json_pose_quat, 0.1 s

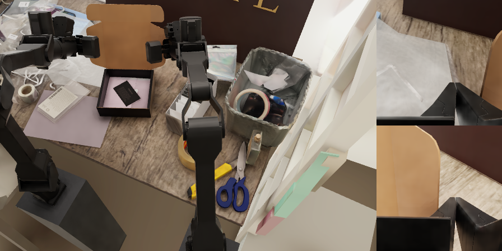R 534 109 117, 52 69 -49, 70 -68 -21, 0. L 442 347 120, 83 -7 -55, 7 -97 23, 0. Camera -137 -240 882, 47 19 -86, 38 -92 0
{"right": {"position": [0.534, 0.109, 0.117], "rotation": [0.277, -0.815, -0.287, -0.419], "gripper": 0.000}, "left": {"position": [0.442, 0.347, 0.120], "rotation": [0.086, 0.878, 0.084, 0.464], "gripper": 0.000}}

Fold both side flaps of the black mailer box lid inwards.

{"right": {"position": [0.521, 0.111, 0.121], "rotation": [0.281, -0.813, -0.294, -0.417]}, "left": {"position": [0.434, 0.337, 0.125], "rotation": [0.090, 0.878, 0.077, 0.463]}}
